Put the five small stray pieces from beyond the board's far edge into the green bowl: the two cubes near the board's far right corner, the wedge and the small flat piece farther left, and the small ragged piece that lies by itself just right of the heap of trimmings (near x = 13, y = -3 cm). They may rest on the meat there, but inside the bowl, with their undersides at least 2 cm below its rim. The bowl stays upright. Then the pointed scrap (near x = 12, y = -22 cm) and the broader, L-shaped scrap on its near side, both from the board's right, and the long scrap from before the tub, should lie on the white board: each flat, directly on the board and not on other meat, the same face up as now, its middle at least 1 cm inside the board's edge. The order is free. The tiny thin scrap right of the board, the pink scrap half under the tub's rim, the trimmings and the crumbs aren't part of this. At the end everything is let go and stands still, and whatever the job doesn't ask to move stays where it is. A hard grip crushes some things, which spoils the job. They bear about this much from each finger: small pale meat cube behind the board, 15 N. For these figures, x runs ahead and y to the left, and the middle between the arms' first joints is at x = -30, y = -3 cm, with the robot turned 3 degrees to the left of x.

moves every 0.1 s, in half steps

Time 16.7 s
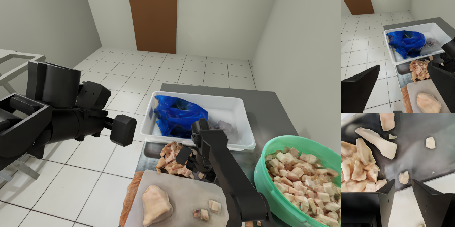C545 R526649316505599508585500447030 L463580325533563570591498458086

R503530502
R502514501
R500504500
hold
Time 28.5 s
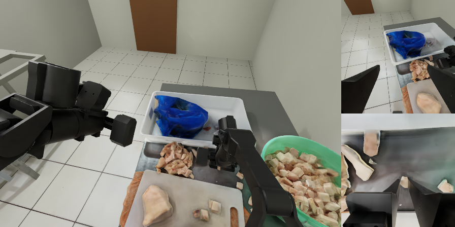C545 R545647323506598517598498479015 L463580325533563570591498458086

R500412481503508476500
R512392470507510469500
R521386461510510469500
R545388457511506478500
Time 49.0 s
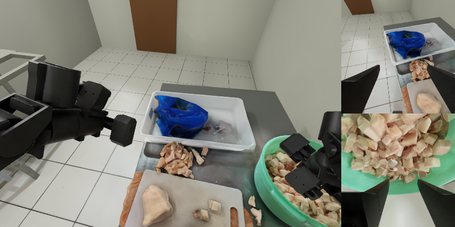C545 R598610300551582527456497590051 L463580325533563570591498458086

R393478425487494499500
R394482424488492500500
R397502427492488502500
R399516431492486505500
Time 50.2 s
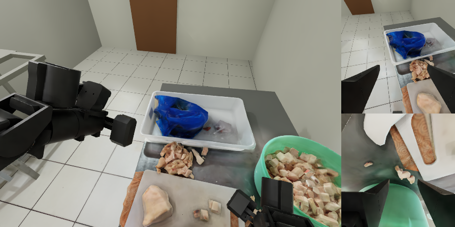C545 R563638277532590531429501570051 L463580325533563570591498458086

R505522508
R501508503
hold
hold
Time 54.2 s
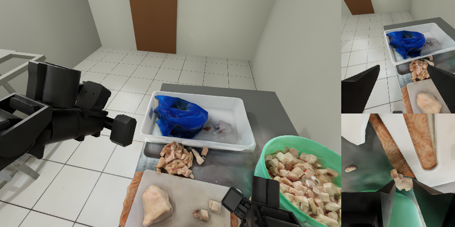C545 R561646282531589533427500569028 L463580325533563570591498458086

R447482517508510498500
R447484545503504499500
R448482566499496502500
R456488569496492502500
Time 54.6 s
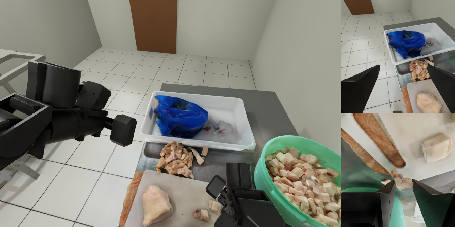C545 R550643292531589533428500569028 L463580325533563570591498458086

R461498563496492502500
R478514540
R490524524
R499526509
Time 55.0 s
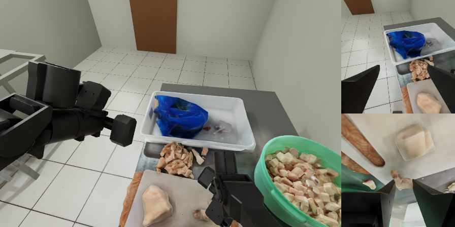C545 R546646299530590532426500567028 L463580325533563570591498458086

R500520504
R501508503
hold
hold
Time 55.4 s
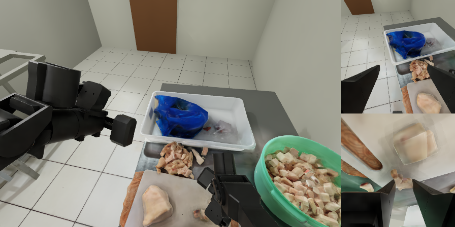C545 R546648299530590532426500567028 L463580325533563570591498458086

hold
hold
R500498500500500500516
R500498500500498500516
R499486497500500500508
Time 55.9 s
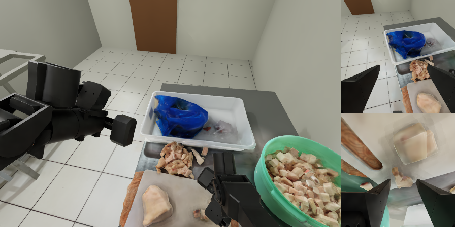C545 R546648299530590532426500567045 L463580325533563570591498458086

R498470496
R508462484504500498500
R517460473508500495500
R541472452511502490500
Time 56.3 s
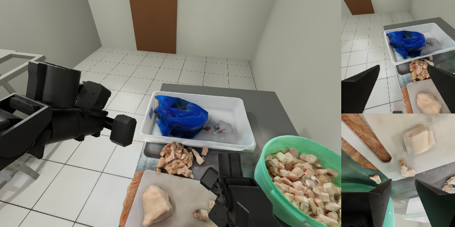C545 R548640295532588536426499567043 L463580325533563570591498458086

R559482438514504485500
R563498440512506484500
R555502452511504486500
R539512479505502491500
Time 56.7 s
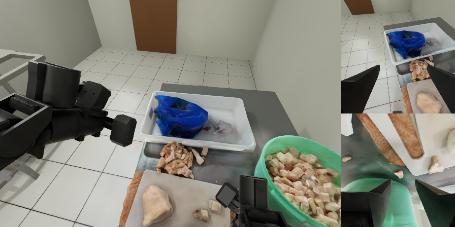C545 R560640285541581542428501569043 L463580325533563570591498458086

R527520502
R511514509
R505506503
hold
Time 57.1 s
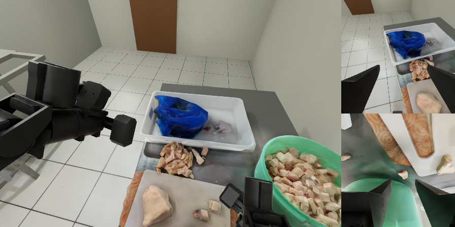C545 R563642286542580542428501570043 L463580325533563570591498458086

hold
R505512510504500498493
R514524520506500494493
R522534525505500496500
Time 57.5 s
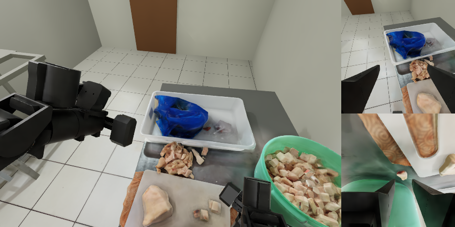C545 R564644288543579544428500570031 L463580325533563570591498458086

R527536528502500497505
R520530524
R516520517
R506508509
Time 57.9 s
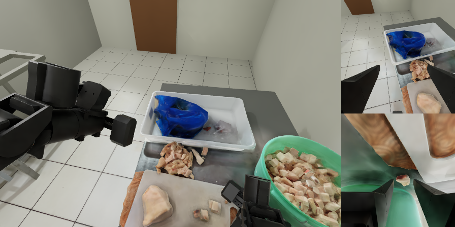C545 R568650292544578544428501570036 L463580325533563570591498458086

R503502502
hold
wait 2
R499500502500500500495
R500502500500500500495
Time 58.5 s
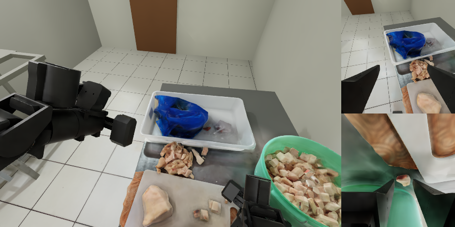C545 R568650293544578544428501570031 L463580325533563570591498458086

R500500500500500500495
R501500498500500500495
R500502500500500500495
R500500500500500500495
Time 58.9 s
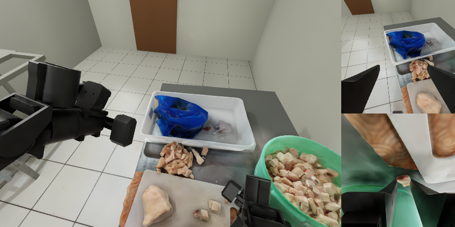C545 R568650293544578544428501570023 L463580325533563570591498458086

R500500500500500500495
R500500500500500500495
R500500500500500500495
R500500500500500500495
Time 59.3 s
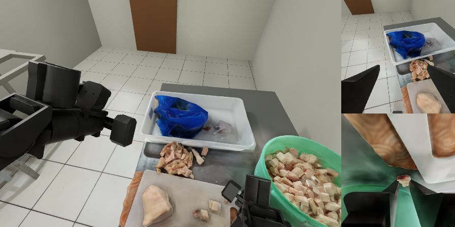C545 R568650293544578544428501570017 L463580325533563570591498458086

R500500500500500500495
R500500500500500500495
R500500500500500500495
R500500500500500500495
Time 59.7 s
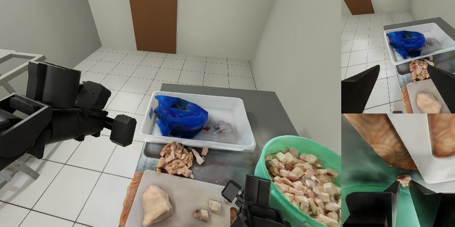C545 R568650293544578544428501570015 L463580325533563570591498458086

R500500500500500500509
hold
hold
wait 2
R491488495
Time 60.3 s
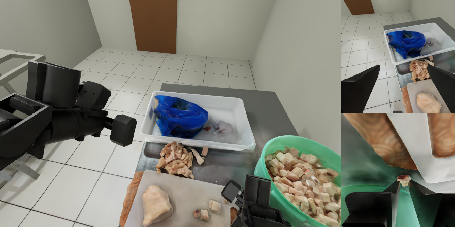C545 R568650293544578544428501570015 L463580325533563570591498458086

R481476489
R455466482506500501500
R432460477514500504500
R415464481516492505500
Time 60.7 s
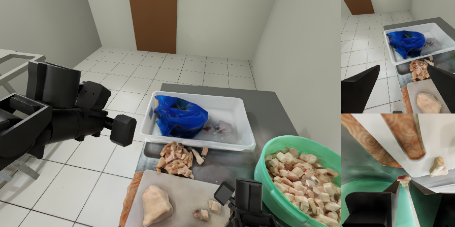C545 R558643289543576549427496569015 L463580325533563570591498458086

R410470490514484504500
R412478514503464499500
R415482532493450496500
R416490545491442492500
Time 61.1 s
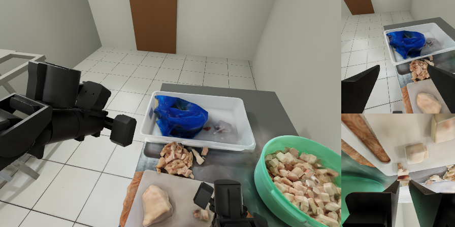C545 R540638293529575560412496547015 L463580325533563570591498458086

R414504546490440494500
R426518541491446495500
R438524537493450496500
R459532524495468497500
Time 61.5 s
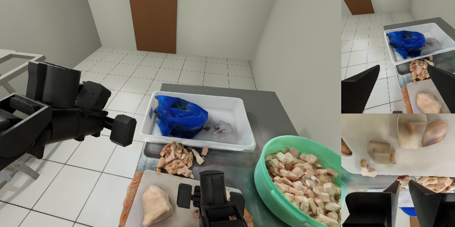C545 R526642300509578562401501513015 L463580325533563570591498458086

R478534517497482498500
R492530509498494499500
R499524506
R499514502
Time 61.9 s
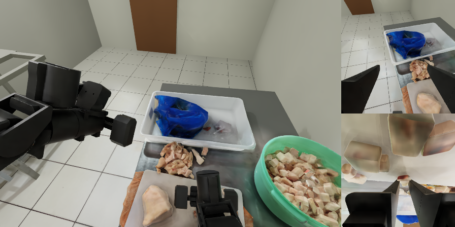C545 R525647302507578562400502508015 L463580325533563570591498458086

R498506499
hold
hold
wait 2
R501500498500500500526
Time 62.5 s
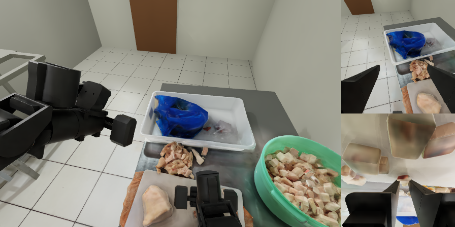C545 R525648302506578562400502508021 L463580325533563570591498458086

R500498500502500501526
R501486498500500500514
R499474495
R500466507494500499500
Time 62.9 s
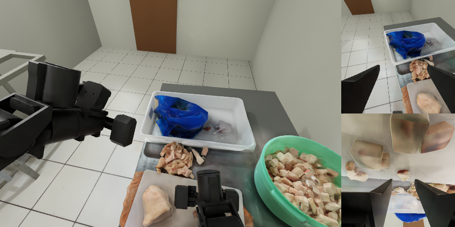C545 R524645301506579561400502508040 L463580325533563570591498458086

R502462520488498500500
R506464548478498501500
R506470567468496502500
R505474583464496501500
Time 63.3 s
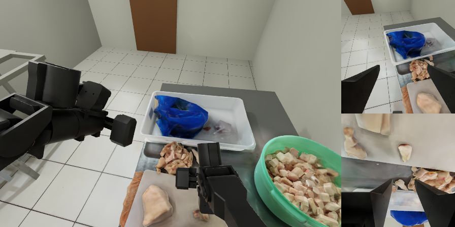C545 R525638312505588547400503506040 L463580325533563570591498458086

R506476586462496500500
R507488572467498501500
R506494560476498502500
R504512535487498502500
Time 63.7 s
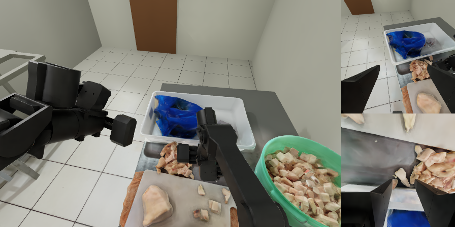C545 R526636325504596529400503504040 L463580325533563570591498458086

R504524521
R502518508
R501506503
hold
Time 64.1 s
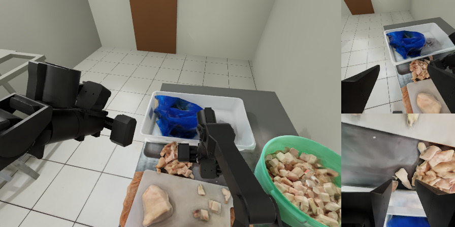C545 R527640327504596527400503504040 L463580325533563570591498458086

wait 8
R500516507
R498532511
R501546514
R502548515
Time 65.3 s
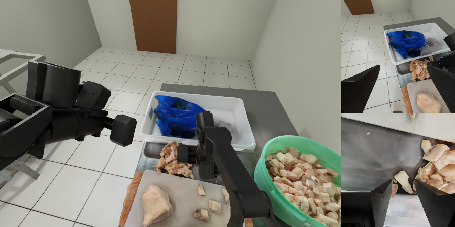C545 R527646329504596527400503503040 L463580325533563570591498458086

R504538512
R502528508
R501512505
R499504502
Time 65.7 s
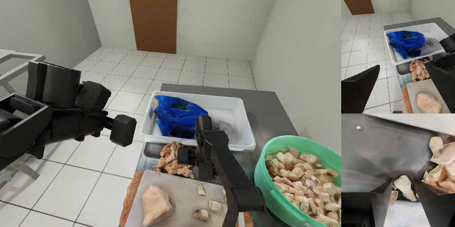C545 R527651330504596527400503503040 L463580325533563570591498458086

hold
hold
R502500501499500502495
R500500500499500502495
R500500500500500500495
